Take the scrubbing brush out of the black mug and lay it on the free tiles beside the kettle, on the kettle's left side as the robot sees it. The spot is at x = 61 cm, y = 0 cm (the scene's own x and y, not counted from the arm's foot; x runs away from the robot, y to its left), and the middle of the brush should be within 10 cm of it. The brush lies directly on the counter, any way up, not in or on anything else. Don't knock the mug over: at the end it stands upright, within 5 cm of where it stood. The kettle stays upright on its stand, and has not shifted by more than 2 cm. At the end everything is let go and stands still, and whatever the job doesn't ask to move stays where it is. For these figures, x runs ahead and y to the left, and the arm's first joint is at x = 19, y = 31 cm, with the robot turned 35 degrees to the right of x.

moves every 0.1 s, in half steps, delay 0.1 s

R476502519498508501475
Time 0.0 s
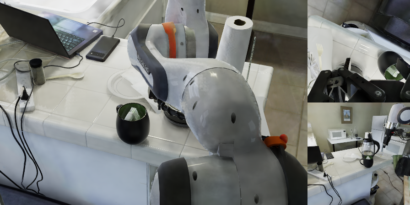C540 R514694476497600509401498489088e526624349

R454502539497516499475
R432502557496524500478
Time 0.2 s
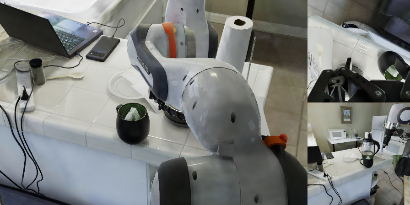C540 R513694476497600509400498491074e525623351

R417506571496528500463
R412510578494532501474
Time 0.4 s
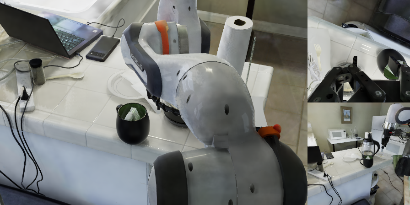C540 R508694480499600508400499497062e524622355

R413512580494534501475
R414518579493536504485
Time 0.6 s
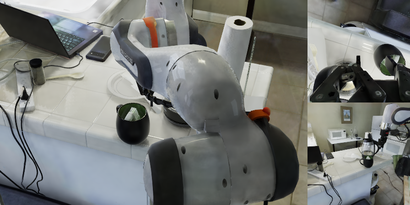C540 R502695484500600507400500505043e522620361

R420520576493538504495
R428520570493536504500
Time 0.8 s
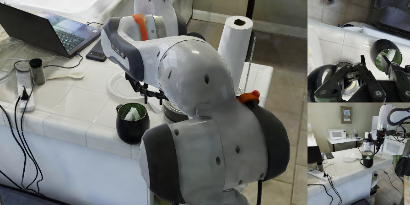C540 R496698490501600504401500515037e520619370

R443516556495528503500
R452516547496526502500
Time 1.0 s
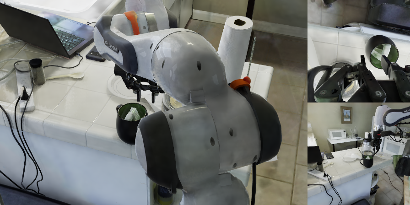C540 R493699493501600503402500520037e519618374

R461514538497522504500
R465512533499522503500
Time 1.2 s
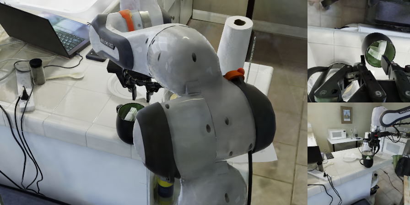C540 R490701495501600502403500525037e518618378

R470512529499518503500
R473510527499516503500
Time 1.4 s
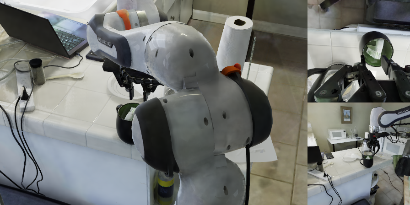C540 R488702497501600501404500529037e518618380

R476508523499514503500
R478508522499514503500
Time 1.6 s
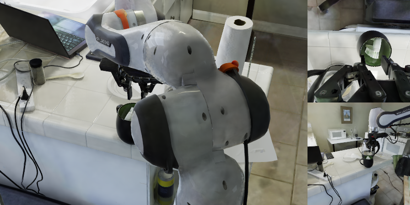C540 R487703498501600500405501531037e517618382

R479508520501514502500
R479508520501514502500
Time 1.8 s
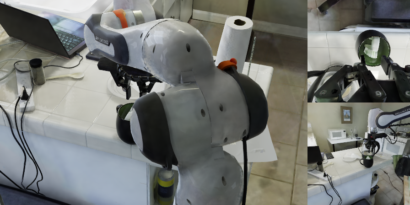C540 R486704499501600500406501534037e517619384

R481504516501510502500
R487500513501508502500
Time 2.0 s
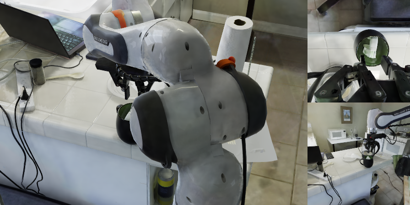C540 R485704499501600500407501536037e517619385

R490498512501506502500
R494496510
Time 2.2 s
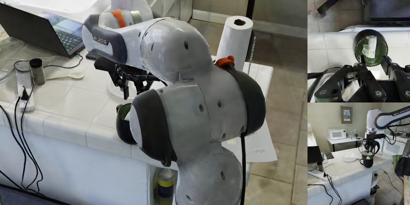C540 R485704500500600500407501536037e517619386

R493496508
R495498507
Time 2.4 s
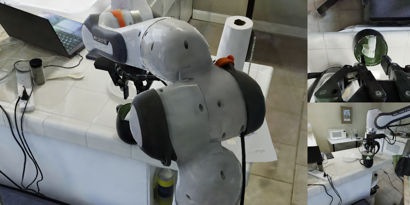C540 R485704500500600500407500537037e517619386

R494498505
R496500504
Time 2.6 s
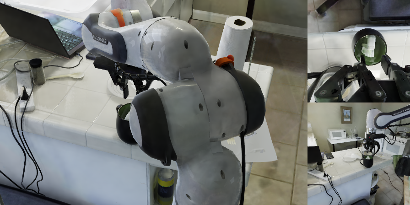C540 R484704501500600500407500537037e517619386

R496500502
hold
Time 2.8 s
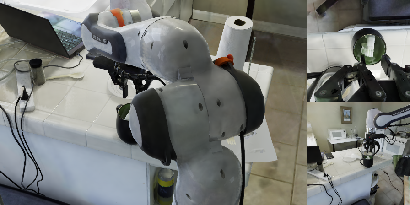C540 R484704501500600500407500538037e517619386

hold
hold
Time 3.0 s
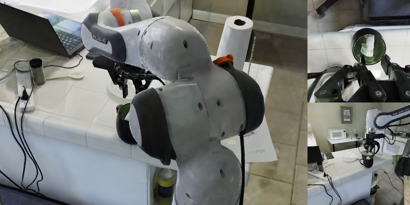C540 R484704501500600500408500538037e517619386

hold
R498524496500502500500
R497548495500506500500
R498568492500508500500
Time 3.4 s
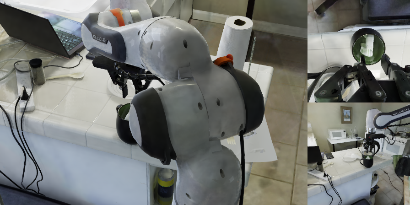C540 R483705501500600500408500539037e516619387

R498580487499510498500
R502574486499506498500
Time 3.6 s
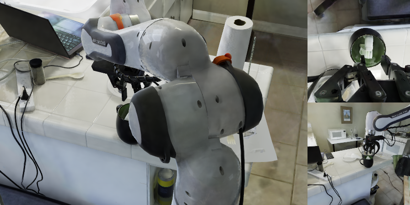C540 R483711502499600500409500541037e516619388

R502564486
R504548487
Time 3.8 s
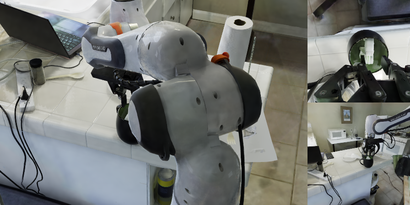C540 R482716501499600499409500542037e516619390

R505538488
R505528488
